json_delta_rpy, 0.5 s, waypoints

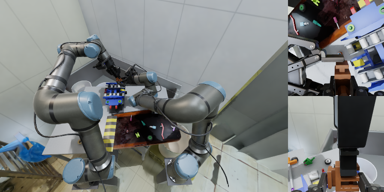R 594 109 315, 39 82 -42, 90 -43 0, 52. L 608 121 338, -18 -38 -91, 38 82 -42, 24. Camera -92 -51 951, 63 -4 -77, -4 -100 2

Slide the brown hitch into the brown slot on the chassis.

{"right": {"position": {"x": -8.6, "y": -17.7, "z": 10.0}, "rotation": {"roll": 0.0, "pitch": 0.3, "yaw": 0.0}, "grip": 0.74}, "left": {"position": {"x": 0.7, "y": 1.1, "z": 0.4}, "rotation": {"roll": 0.2, "pitch": 0.0, "yaw": 0.0}, "grip": 0.00}}
